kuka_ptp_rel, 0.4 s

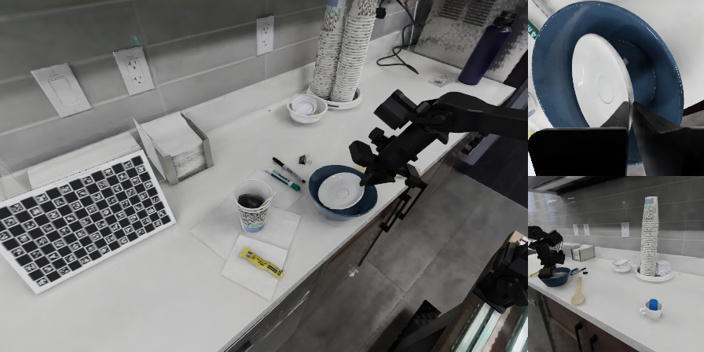R joints 7 95 82 -59 -16 51, 357 96 87, 26 32 -91, -60 -68 -41, 2. Camera 177 579 575, 53 -44 -73, -62 -78 2

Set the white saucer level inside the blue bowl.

PTP_REL {A1 -0.01, A2 0.01, A3 -3.87, A4 3.99, A5 0.11, A6 0.26}
GRIP(14.9)
